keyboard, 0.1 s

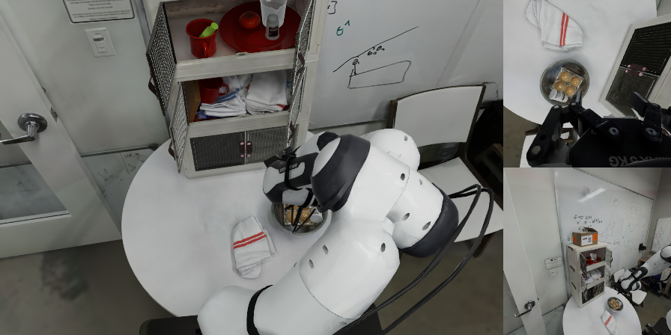R 109 1064 695, -20 92 33, -48 -39 79, 82. Camera 1389, 0 83 56, 100 0 0

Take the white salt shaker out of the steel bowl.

> d7 f9 s4 k2 e1 x1
